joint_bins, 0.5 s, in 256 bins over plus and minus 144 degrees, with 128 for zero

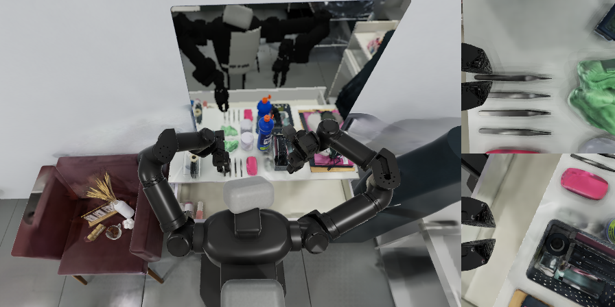R joints 48 -120 -61 -109 170 71 -81, 331 -244 152, 0 0 -100, 43 -90 0, 16. L joints 46 157 35 -104 -170 29 41, 401 89 21, 0 -8 -100, 0 -100 8, 8. Camera -185 39 1220, 50 1 -86, -1 -100 -2

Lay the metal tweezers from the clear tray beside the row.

128 128 128 128 128 128 128 47 128 128 127 128 128 128 127 59
